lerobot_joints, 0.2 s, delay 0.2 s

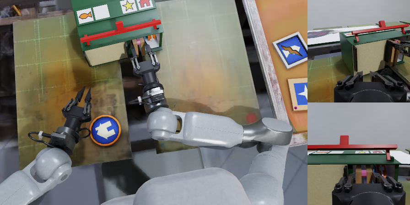R joints -28 57 -39 114 49 -8 66, 577 -28 126, 99 10 -13, 10 -100 0, 40. L joints 58 -9 5 -137 -69 7 -32, 444 170 129, 86 -35 -37, -38 -93 0, 19. Camera 112 5 1153, 24 -4 -97, -18 -98 0
{"right_j1.pos": -28.3, "right_j2.pos": 57.1, "right_j3.pos": -39.2, "right_j4.pos": 113.7, "right_j5.pos": 48.6, "right_j6.pos": -7.6, "right_j7.pos": 66.4, "right_grip.pos": 45, "left_j1.pos": 58.0, "left_j2.pos": -8.6, "left_j3.pos": 4.6, "left_j4.pos": -137.4, "left_j5.pos": -69.1, "left_j6.pos": 7.3, "left_j7.pos": -32.2, "left_grip.pos": 22}

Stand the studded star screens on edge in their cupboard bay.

{"right_j1.pos": -26.7, "right_j2.pos": 58.9, "right_j3.pos": -38.4, "right_j4.pos": 110.6, "right_j5.pos": 49.5, "right_j6.pos": -7.8, "right_j7.pos": 65.3, "right_grip.pos": 0, "left_j1.pos": 58.0, "left_j2.pos": -8.6, "left_j3.pos": 4.6, "left_j4.pos": -137.4, "left_j5.pos": -69.1, "left_j6.pos": 7.3, "left_j7.pos": -32.2, "left_grip.pos": 21}
